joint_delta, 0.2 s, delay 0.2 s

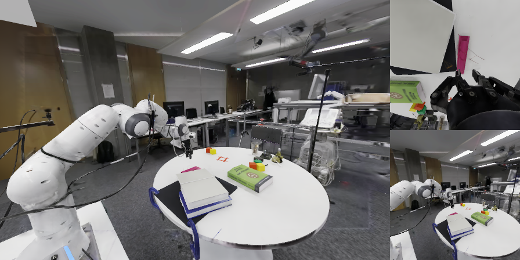R joints -6 51 26 -75 -29 130 31, 769 161 132, 17 -1 -99, 9 100 1, 40. Camera 72 -663 587, 67 71 -21, 72 -69 -5

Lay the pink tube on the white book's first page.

R504523497521498492486499
